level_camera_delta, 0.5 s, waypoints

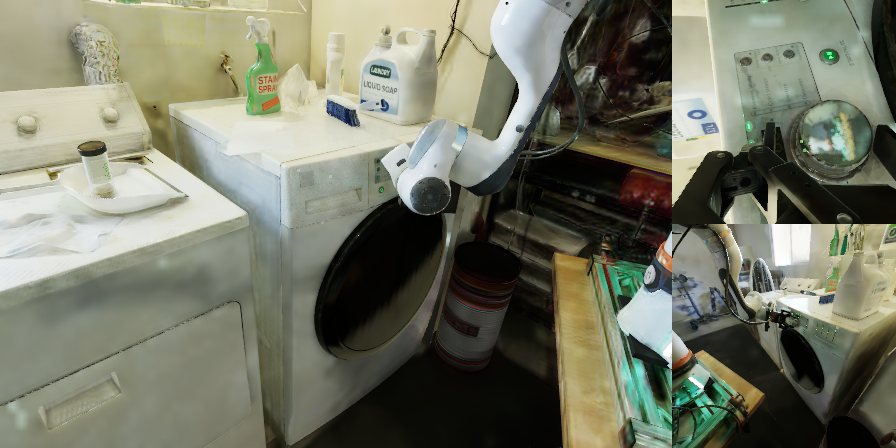R 202 362 949, 7 26 96, -9 96 -25, 74. Camera 291, 3 48 88, 100 -5 0

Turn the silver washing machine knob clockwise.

R500505502496500501438
